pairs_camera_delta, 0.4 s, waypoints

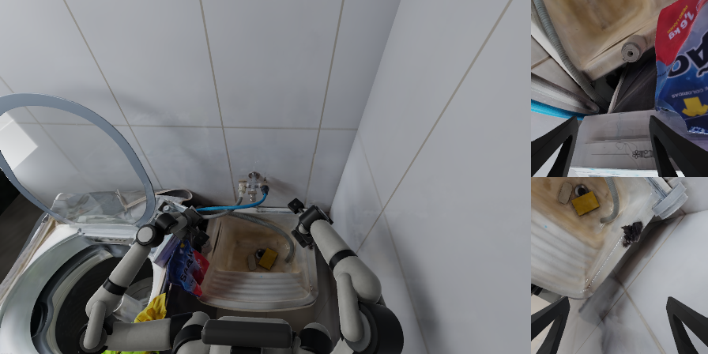R 161 196 898, 4 39 92, 79 -58 21, 89. L -288 202 980, 7 39 92, -61 74 -26, 63. Camera 1108, -1 -66 -75

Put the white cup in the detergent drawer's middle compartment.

L: position x=+19 y=+61 z=+77 rotation rx=-17.5 ry=-15.2 rz=-13.7 grip=+1
